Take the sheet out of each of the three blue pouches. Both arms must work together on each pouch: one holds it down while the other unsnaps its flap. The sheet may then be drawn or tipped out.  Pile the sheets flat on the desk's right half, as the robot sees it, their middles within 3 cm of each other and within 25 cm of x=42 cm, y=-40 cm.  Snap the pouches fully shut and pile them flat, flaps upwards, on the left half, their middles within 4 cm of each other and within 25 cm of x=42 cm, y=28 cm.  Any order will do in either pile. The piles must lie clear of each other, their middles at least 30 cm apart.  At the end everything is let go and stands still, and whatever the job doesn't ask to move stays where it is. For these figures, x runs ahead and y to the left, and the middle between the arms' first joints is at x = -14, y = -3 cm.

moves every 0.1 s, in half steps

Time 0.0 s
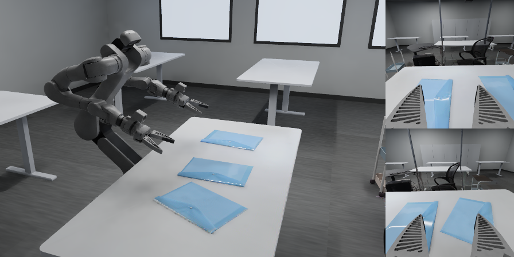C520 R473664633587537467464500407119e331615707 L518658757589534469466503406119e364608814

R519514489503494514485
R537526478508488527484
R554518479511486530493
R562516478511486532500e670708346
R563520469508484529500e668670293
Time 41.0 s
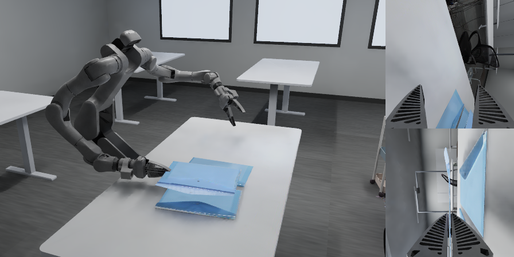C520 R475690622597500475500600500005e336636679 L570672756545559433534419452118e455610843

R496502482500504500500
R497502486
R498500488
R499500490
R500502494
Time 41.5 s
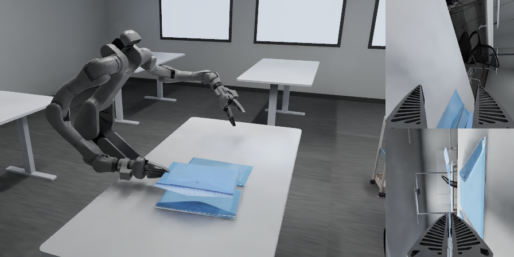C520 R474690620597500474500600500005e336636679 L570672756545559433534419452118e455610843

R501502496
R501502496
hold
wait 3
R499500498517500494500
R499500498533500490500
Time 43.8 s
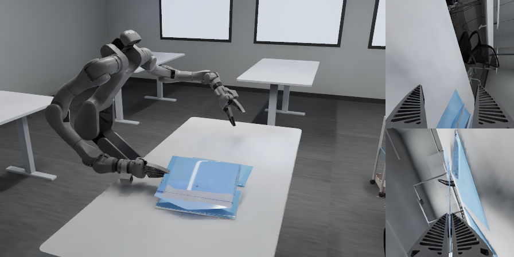C520 R474691619596500473509594533005e337636677 L570672756545559433534419452118e455610843

R501502502529498492500
R502498499517500494500
hold
hold
hold
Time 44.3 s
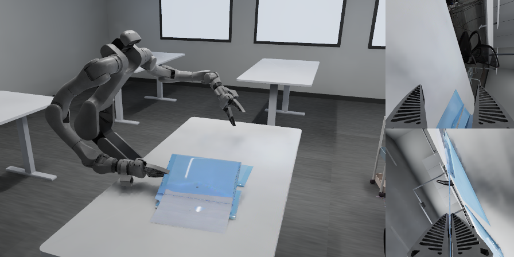C520 R474691619596500473511590542005e337637676 L570672756545559433534419452118e455610843

hold
hold
hold
hold
hold
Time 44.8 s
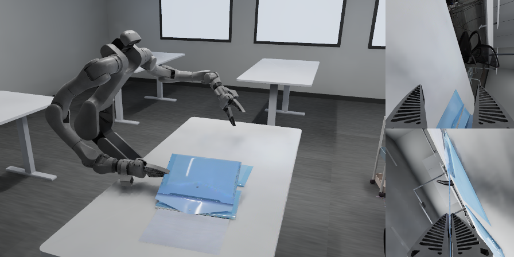C520 R474691619596500473512590542005e337637676 L570672756545559433534419452118e455610843

hold
hold
hold
R505494513492500503500
R508486527485500505500
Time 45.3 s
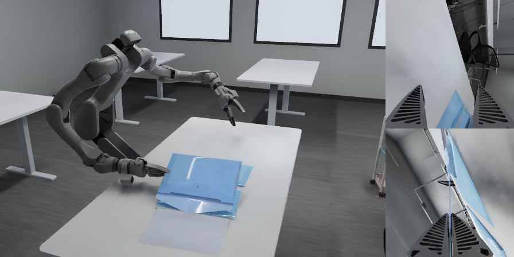C520 R475689620596499472512591540005e337636677 L570672756545559433534419452118e455610843

R511490555483496506500
R513498567489496504500
R517500570491494503500
R519500572491492503500
R525502570489488504500
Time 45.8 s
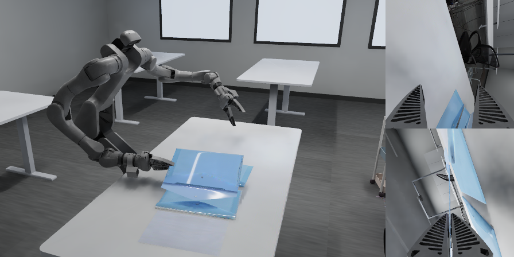C520 R479688636597500477508594533005e336635683 L570672756545559433534419452118e455610843

R529504568487486505500
R537504568484482504500e513512502
R544502565482478502500e516518492
R546504564480476505500
R544506565480476505500
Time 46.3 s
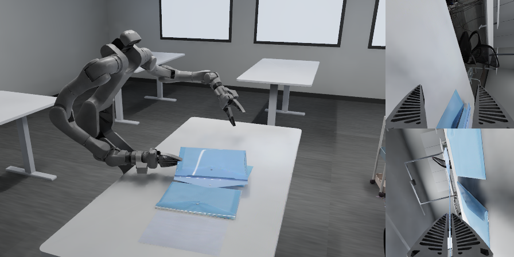C520 R489690652600501493500598521005e339638681 L570672756545559433534419452118e455611843

R544502565480476503500 Le495510498
R546504564480476503500 Le495512498
R544504565482476502500
R543502566484478504500
R541504566484482504500
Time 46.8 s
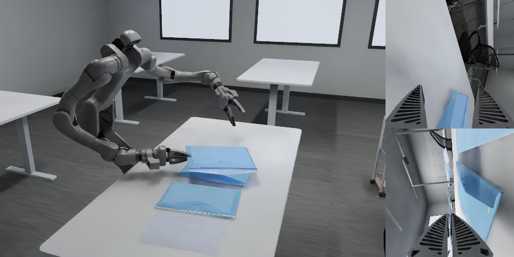C520 R499691668599505511494599508005e344643676 L570672756545559433534419452118e454612843

R541500566486482503500
R541500562488484502500
R540498564488486502500e529520509
R539498567490488501500e529518517
R539496567494490500500
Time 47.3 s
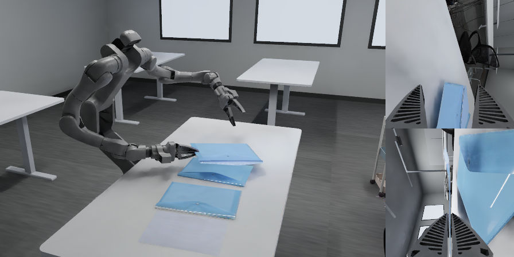C520 R509692685597508522491600501005e350647677 L570672756545559433534419452118e454612842

R536498566494490500500
R535500562494492502500
R535502562494492502500
R537500561494494502500
R536502559494494502500
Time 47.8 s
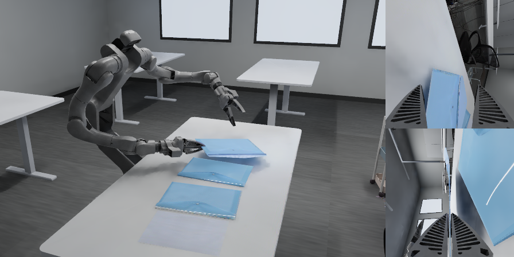C520 R517691702595511529489599499005e357651681 L570672756545559433534419452118e454612842

R536500559496494501500
R536502559494494502500
R536500559494496502500e535508532
R536500559496496501500e536508534
R537500561496494501500
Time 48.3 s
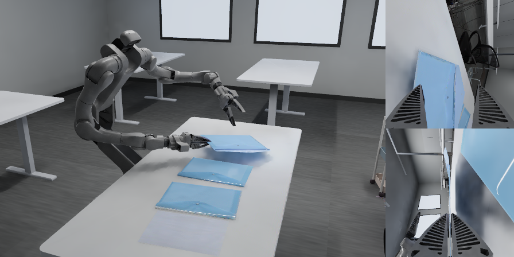C520 R526691718593513534487599498005e365653688 L570672756545559433534419452118e454612842

R535502562494494502500
R532502554496494501500
R523502534
R518508526
R514514527
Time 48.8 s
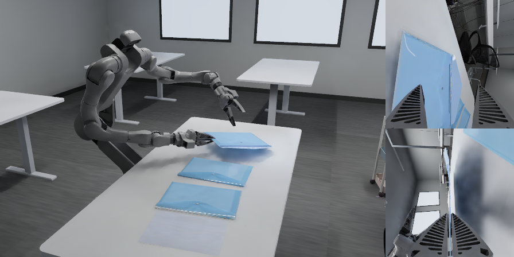C520 R532692730592514537486599497005e372654692 L570672756545559433534419452118e454612842

R514514522494500500500
R511508513
R508508510
R506512511
R505510509
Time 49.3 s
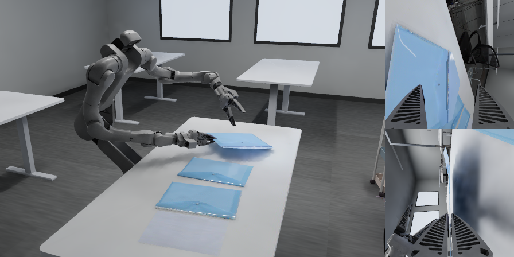C520 R534694734592515537486599496005e375654694 L570672756545559433534419452118e454612842

R505508507
R505508509
R505510509
R505508507
R504506505
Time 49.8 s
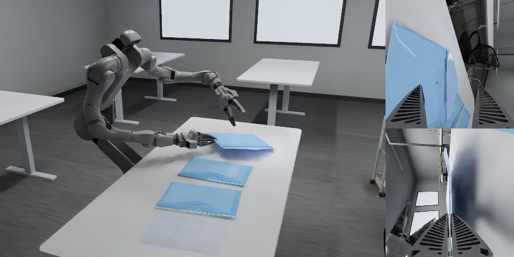C520 R535696736592515537486599496005e376654695 L570672756545559433534419452118e454612842

R501504502
hold
hold
hold
R500500500494498506540 L499512498
R500496500493498515540 L499524498
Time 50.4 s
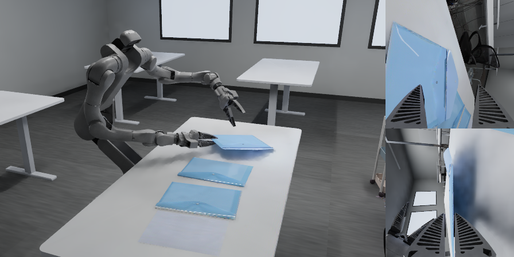C520 R535696736591519537482598493030e377654695 L570674757545559433534419452118e454612842

R501486502493500515540 L497528499
R499486503493500515540 L499526498
R497488503493500517540 L499526498
R499488503493500515540 L499526498
R499488503493498515538 L499526498
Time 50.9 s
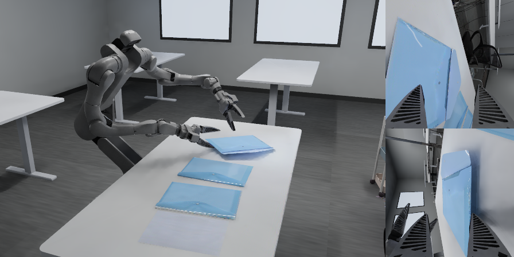C520 R535695736587535535467594487104e377653697 L570681757545559433534419452118e455615841

R501488502493498515524 L499526498
R503478473496488508509 L499526498
R501476444499476503500 L499528496
R502484457498482501500 L501516496
R508486463497486499500 L501516497
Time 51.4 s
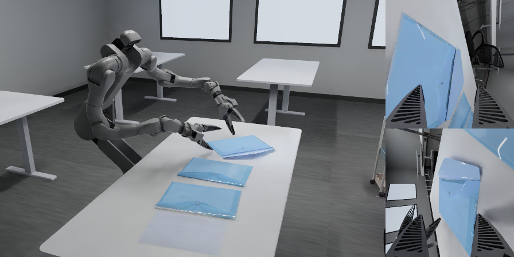C520 R535692728580542544463591480119e384657690 L570687757545559433534419452118e455617840

R511486447500484500500 L499522498
R525492434498488501500 L499528498
R535496439 L499528498
R540498441 L499524498
R540498439 L499520496
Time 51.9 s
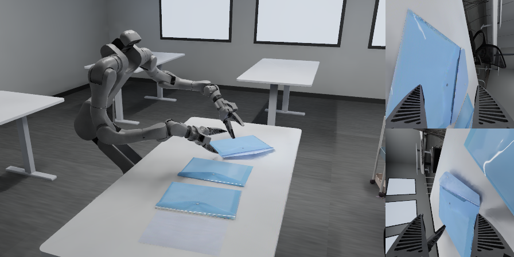C520 R543691712577542548464591477119e396659678 L570694757545559433534419452118e456619839

R540498439 L499512496
R542498440 L499506498
R549496448 L499506498
R555496453 L499506498
R566496470 L499506496
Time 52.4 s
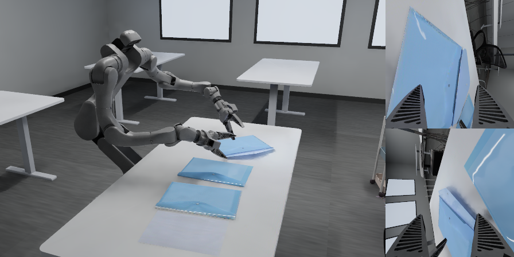C520 R555692699577543548464590477119e409658670 L570696757545559433534419452118e456620838

R571498485e575482495 L499506496
R573498503e573480503 L499506498
R575502509 L499506498
R547500507 L499504498
R545496507 L499504498
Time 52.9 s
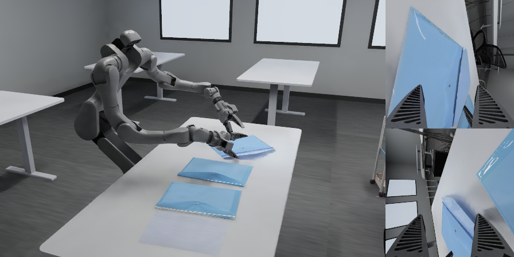C520 R570693700577542549464591478119e424654670 L570696757546559433534419452118e457620838

R557498518 L497504499
R559486534 L497504499
R552474543 L497504499
R538470552 L497504499
R530470555 L497504499
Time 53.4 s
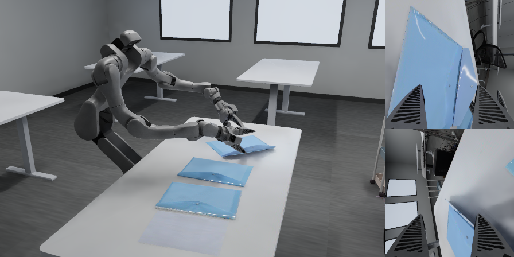C520 R581688711577542549464591478119e433649675 L570696757546559433534419452118e457620838

R515468560 L497504499
R503466561
R496472565
R492486567
R490504567
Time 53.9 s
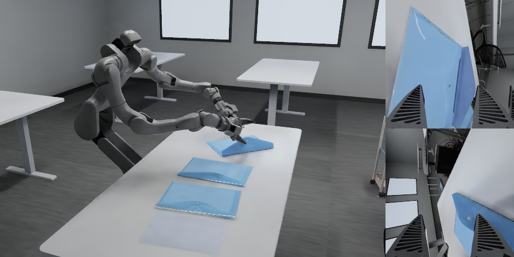C520 R582682727577542549465591478119e433648683 L570696756546558433534419452118e457620838

R489518565
R493518539
R496524529e495504498
R498530530e498504494
R502526523
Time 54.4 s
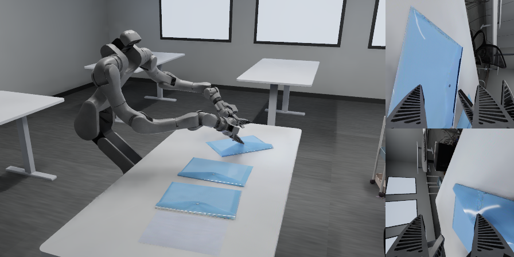C520 R581687739577542548465591477119e432648687 L570696756546558433534419452118e457620838

R503514514
R504514511
R505518509
R504518505e506500487
R503516503e505502483
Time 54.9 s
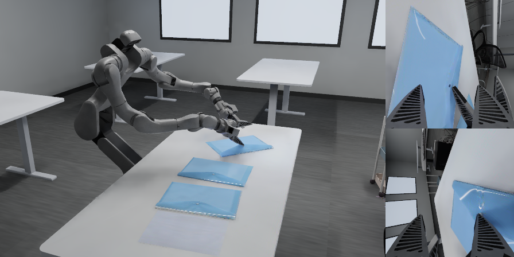C520 R581691742577542549465591477119e433647687 L570696756546558433534419452118e457620838

R505514496
R503510497
R500508500
R500510500
R500512500
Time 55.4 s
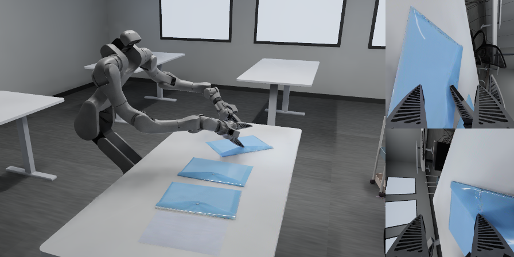C520 R582693742577542548465591477119e433647685 L570696756546558433534419452118e457620838

R499508498
R499504498e502502487
R499504498e500502487
R500504494
R499504496
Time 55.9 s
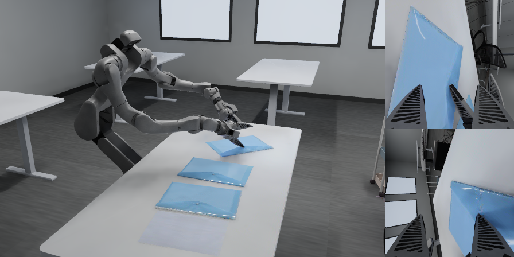C520 R582694742577542548465591477119e434647684 L570696756546558433534419452118e457620838

R499504496
R499504498
R499504498
R499504498
hold
hold
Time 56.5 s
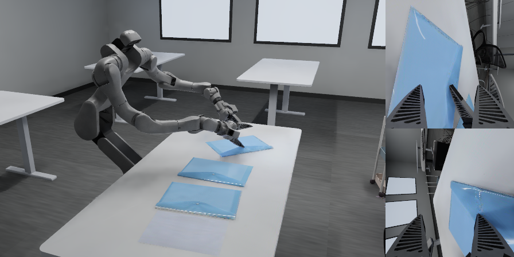C520 R582694742577542549465591478119e433648684 L570696756546558433534419452118e457620838

R497476491500500500479 L498474501502500499484
R494450483500500500479 L498446501502500499484
R488446466501500497492 L502434499497500499493
R480462450 L502444499
R476476439 L498448488499502498500
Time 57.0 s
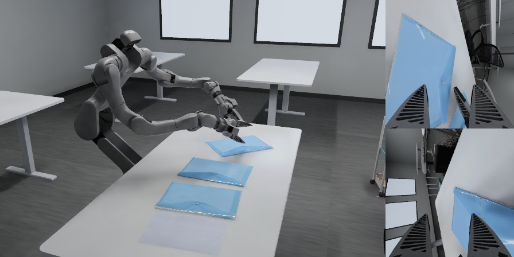C520 R580686732577543548464590477098e430650679 L569686756545559433533419451101e456617840

R474480439500498500500 L494450477501504497500
R468484441494496500500 L485466459501512497500
R465486443489494500500 L482478443501516497500
R461490444487494498500 L478482433503518497500
R458494443483492500500 L480482431502520495500
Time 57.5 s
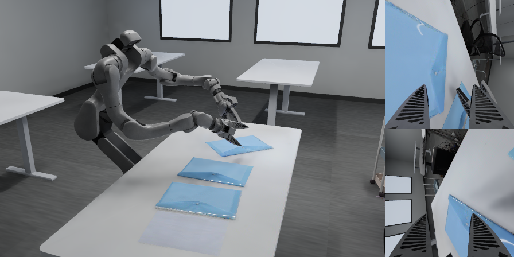C520 R571684715575548546464588468098e425654669 L564682744537561430526421445101e459615839

R453498447479490501500 L480484431502520495500
R452498449478490499500e476508468 L483484434502518495500
R451500452477490500500e476506468 L483484434502518495500
R447504453475490501500 L481486435502520495500
R450500450474490499500 L482484432502520493500
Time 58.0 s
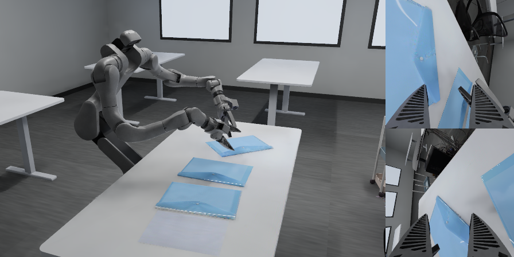C520 R559685701571558540466578448098e420655659 L557682728526563426514422439101e467616835

R449502452475488501500 L485484433502518493500
R449502452475488501500 L482484432502518495500
R450502450475490501500 L480484433502520495500
R449504452475490501500e474490439 L482482432502520495500
R449504452475488501500e471486432 L485484433502518495500
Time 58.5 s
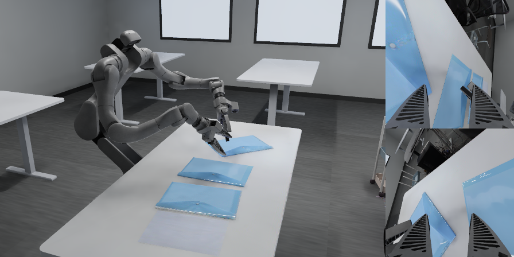C520 R546687687566568532469563429098e414654647 L550683711515565426501425434101e476618828

R451502445473488501500 L487484433502518493500
R451500447473488501500 L484486431502518495500
R453498451474490499500 L482486432502518495500
R451502452475490501500e467470431 L484484431501518496500
R447508453475488501500e466462423 L482488432501518496500e545490459
